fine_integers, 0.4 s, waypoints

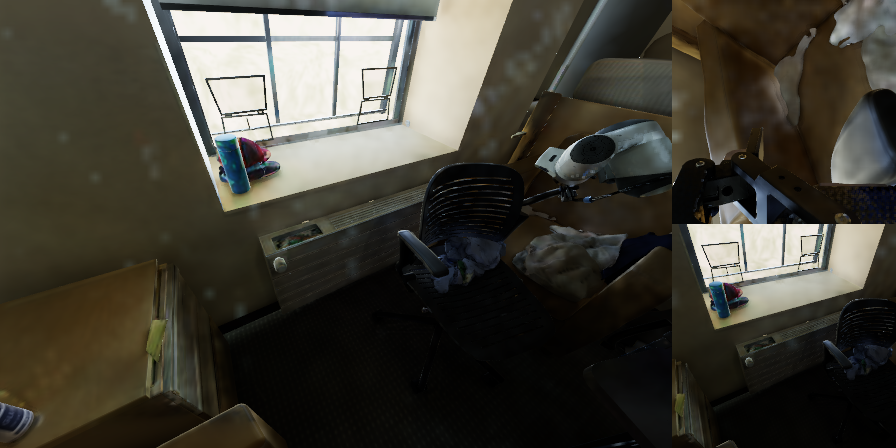R 689 -48 367, 47 -66 -58, -74 6 -67, 89. Camera 113 873 783, 75 -14 -65, -17 -98 1
68883,-4836,36716,-16034,22862,-14353,8920

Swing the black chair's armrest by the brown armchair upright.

78498,-3326,39838,-20711,20862,-12846,8920
